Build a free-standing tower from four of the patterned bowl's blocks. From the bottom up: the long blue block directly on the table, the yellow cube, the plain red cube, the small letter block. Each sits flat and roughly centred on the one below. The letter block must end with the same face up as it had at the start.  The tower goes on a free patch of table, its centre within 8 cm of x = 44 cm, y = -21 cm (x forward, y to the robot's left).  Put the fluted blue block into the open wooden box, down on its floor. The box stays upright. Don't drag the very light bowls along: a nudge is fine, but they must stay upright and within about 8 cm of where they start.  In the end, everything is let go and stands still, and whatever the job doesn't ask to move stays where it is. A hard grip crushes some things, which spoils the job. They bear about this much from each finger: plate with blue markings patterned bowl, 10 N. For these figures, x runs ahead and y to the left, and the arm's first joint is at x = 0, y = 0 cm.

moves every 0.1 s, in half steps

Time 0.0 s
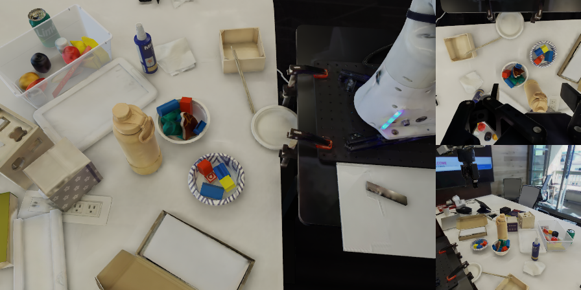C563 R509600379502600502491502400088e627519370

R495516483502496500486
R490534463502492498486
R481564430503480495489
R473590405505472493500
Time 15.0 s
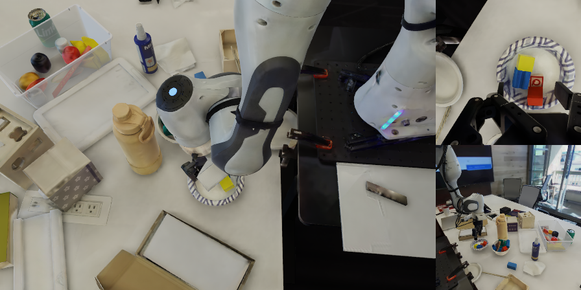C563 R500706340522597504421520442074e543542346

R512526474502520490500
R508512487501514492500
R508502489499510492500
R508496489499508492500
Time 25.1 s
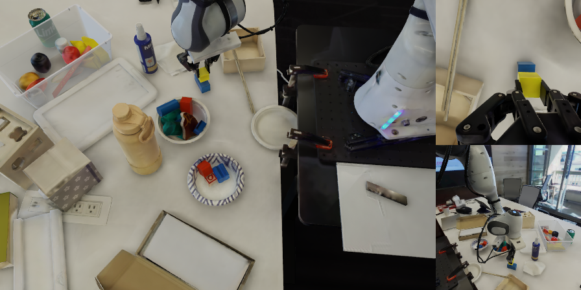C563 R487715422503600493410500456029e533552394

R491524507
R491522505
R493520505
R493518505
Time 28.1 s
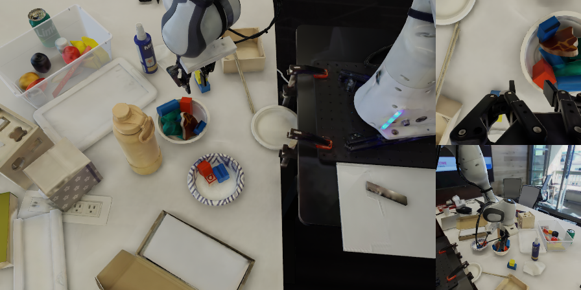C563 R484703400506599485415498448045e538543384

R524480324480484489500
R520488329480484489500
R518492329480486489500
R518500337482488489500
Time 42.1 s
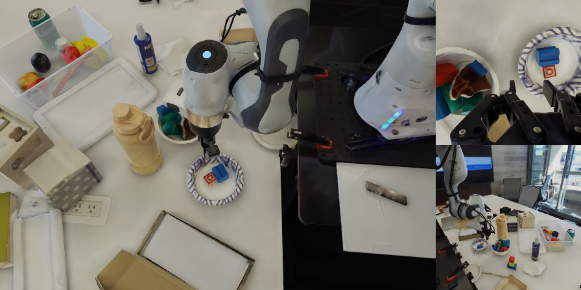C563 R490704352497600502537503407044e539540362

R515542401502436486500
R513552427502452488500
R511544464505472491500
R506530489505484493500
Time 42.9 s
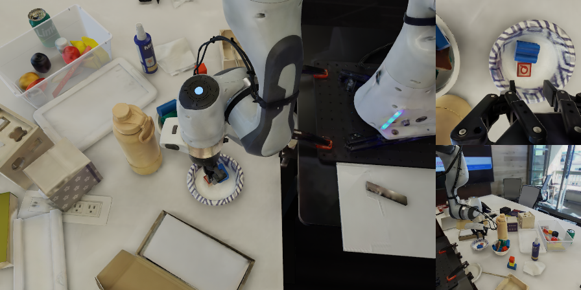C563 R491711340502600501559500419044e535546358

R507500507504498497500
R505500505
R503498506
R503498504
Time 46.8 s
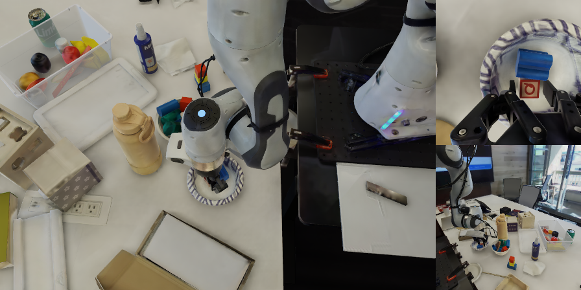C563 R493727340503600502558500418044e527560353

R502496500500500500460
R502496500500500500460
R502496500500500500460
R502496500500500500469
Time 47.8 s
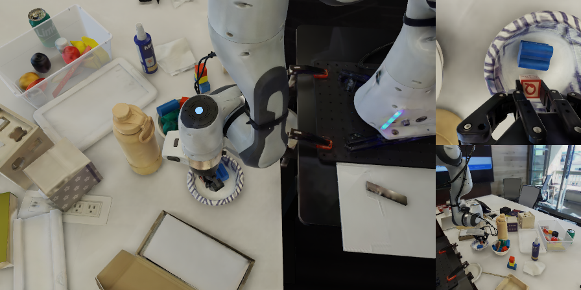C563 R490723340501600502558501418027e530556355

R479354550501506496490
R482348594501508496490
R493368643501510496490
R506394669501510494490
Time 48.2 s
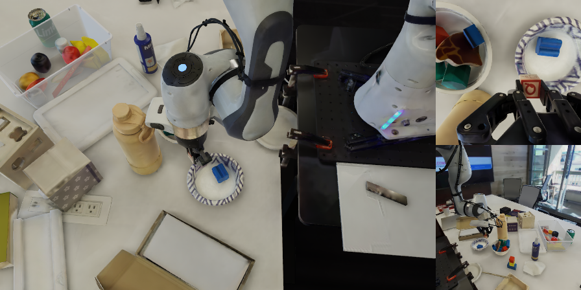C563 R483704352500600502554501416027e538542366

R513422680499512494490
R517442677499512494490
R516458674499512494490
R514468670499512494490
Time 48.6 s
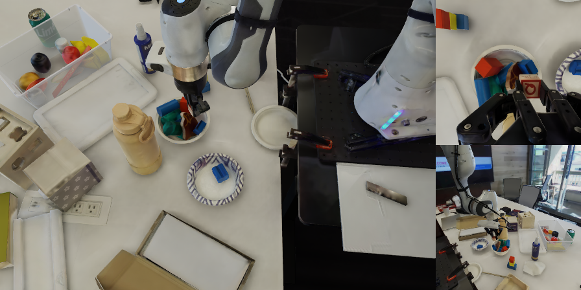C563 R483695381501600502549501413027e544535381

R512478668499512494490
R508484669499510494490
R501492664499510496490
R496498658499508496490
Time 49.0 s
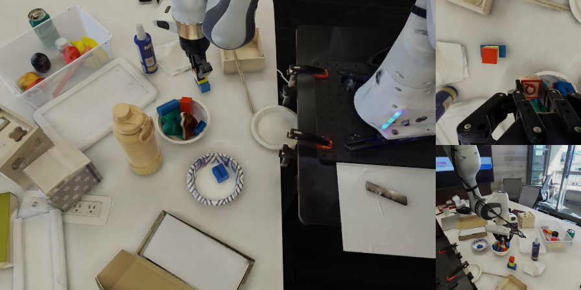C563 R485693408502600502543501410027e548535392

R493508627497506496490
R492520596497504494490
R490524552
R487524520
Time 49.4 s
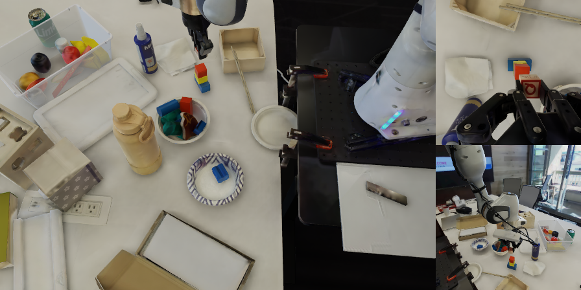C563 R486693423502600502541501409027e550536398

R486520502
R487514496
R490510498
R492508499
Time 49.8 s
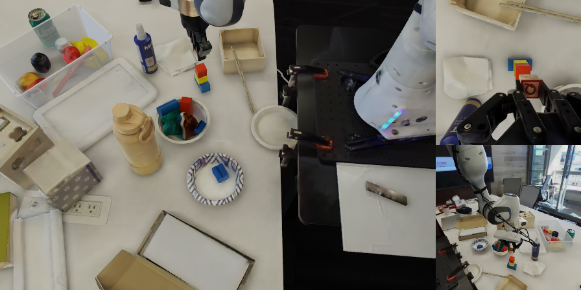C563 R485694423503600501542500409027e549537399

R492508501
R494508501
R498506500
hold
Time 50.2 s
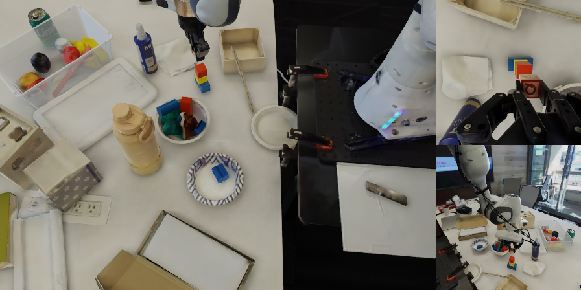C563 R484695423504600501542499409027e548538400

hold
hold
R502496500
R502496500
R502496500
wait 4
R504514499
R506526499502504500490
R508538499
R506540499
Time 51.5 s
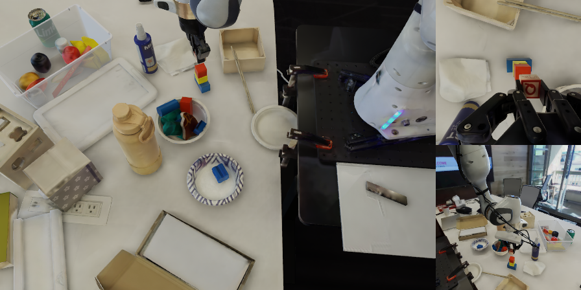C563 R485697422505600500540498409027e547539400

R502542502
R497538507
R493536509
R491536509
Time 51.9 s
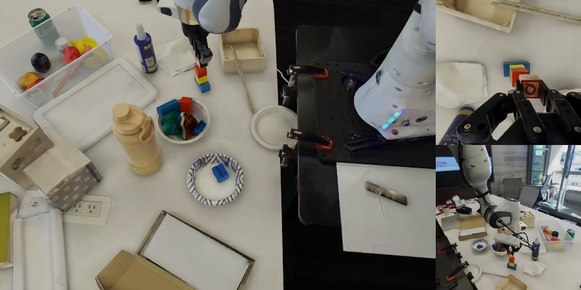C563 R487701422506600499540497408027e545541401

R489536510
R487536510
R487532510
R487526510
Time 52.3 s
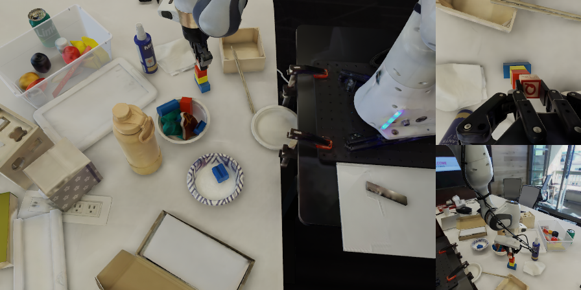C563 R487704422506600499539496408027e544543402

R489520510505500503490
R489516510505500503490
R489514510505500503490
R491512507
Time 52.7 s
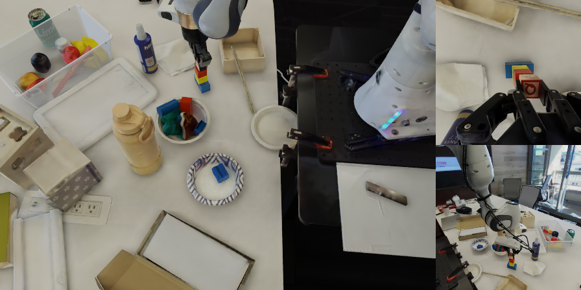C563 R486705422505600500539498408027e543544402

R495510505
R496506503
hold
hold
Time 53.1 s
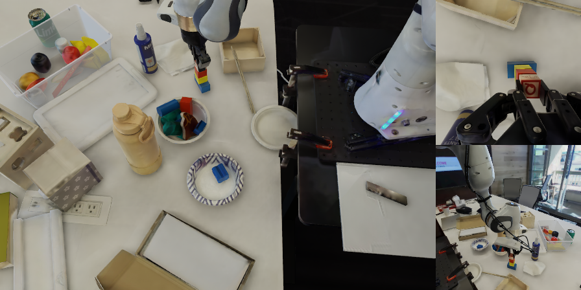C563 R485706423505600501539499408027e541546402

hold
R502496500
R504496499
R504498499
R504498499
R504498499
R504498499
R504498497
R504496499500500500528
R504496499500500500528
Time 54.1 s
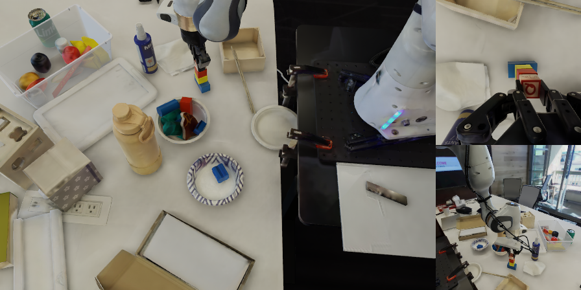C563 R485706423504600501539499408031e541546402

R504496499500500500527
R504496497500500500519
R502470498500500500510
R502444498
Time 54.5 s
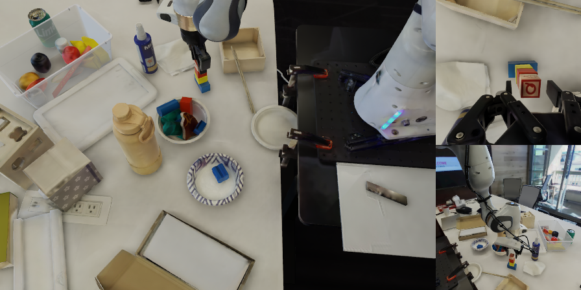C563 R485705423504600501539499408054e542545401

R508420462
R517404425497498496500
R531422370497496492500
R539444330497496490500
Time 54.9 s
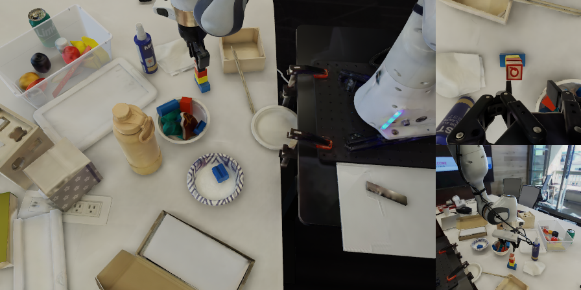C563 R484697417503600501540500408054e546538398

R544472309495496491500
R547492303494496489500
R546506309494496489500
R541516318495496491500
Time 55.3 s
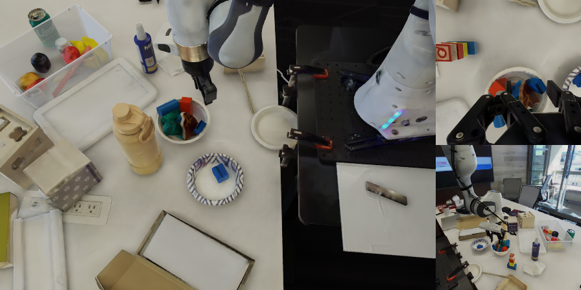C563 R489695389507600499543496410054e547534387

R537524320495496493500
R533532321495496493500
R531546329495498495500
R528558338495500495500
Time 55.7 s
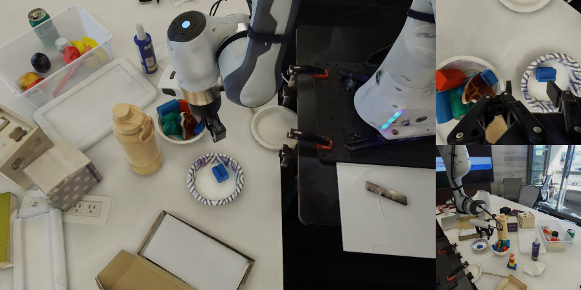C563 R495697362511599498546493412054e545534376

R521566375495500497500
R514570409495502497500
R500554449
R488540477
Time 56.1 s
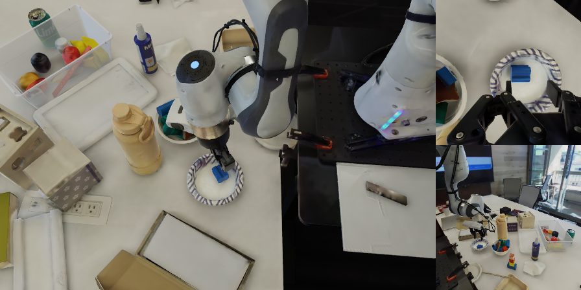C563 R500705346513599497548491412054e539539369

R483526493
R481516497
R485512494
R487510494
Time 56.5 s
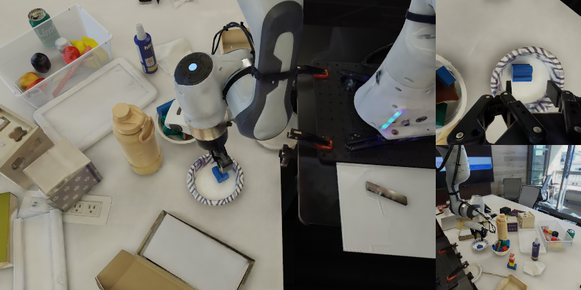C563 R499707346513599497546491412054e538541369

R491512493
R495510495
R497508496
R498504498
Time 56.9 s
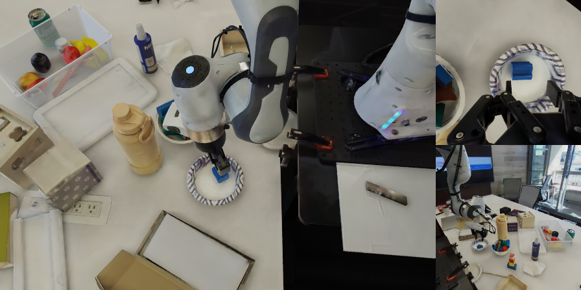C563 R498708345513599496545490411054e537542368

hold
hold
R500496502
R502496502
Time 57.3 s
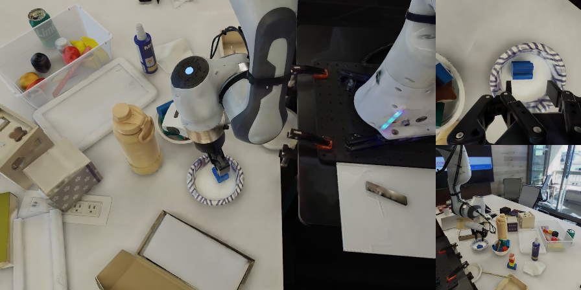C563 R498708345513599496546490412054e536543368

R502496502
R502496502
R502496502
R502496502
R502496500
R506520501496498501500
R510540500494496501500
R514552500492496499500
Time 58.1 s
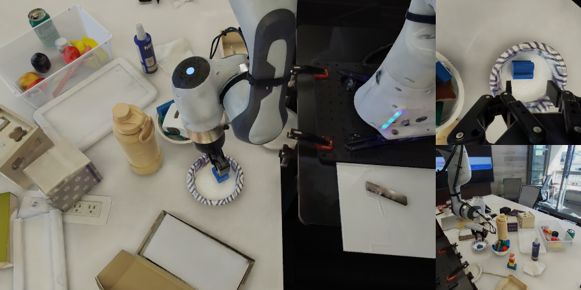C563 R498710345513599495547490412054e535544368

R516560500494498499500
R512558498
R504552497
R499544494
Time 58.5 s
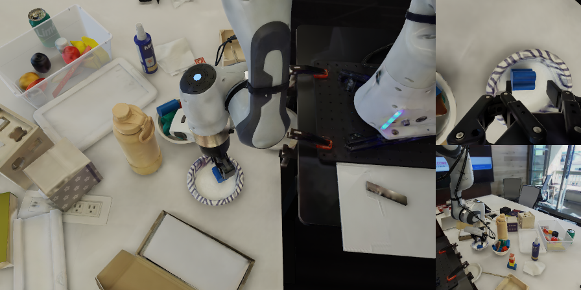C563 R501716345513599493547488413054e532549369

R495538495
R495534495
R495534495
R495532495
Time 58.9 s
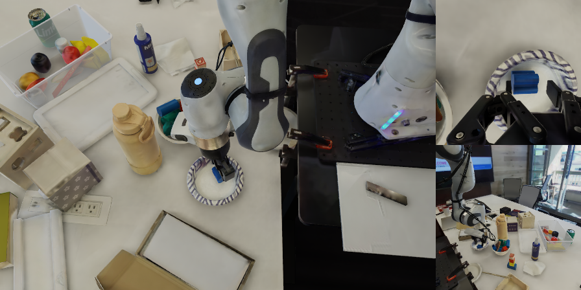C563 R501720345513599493547488413054e530552369

R497532494
R497526494
R495520495
R495514495
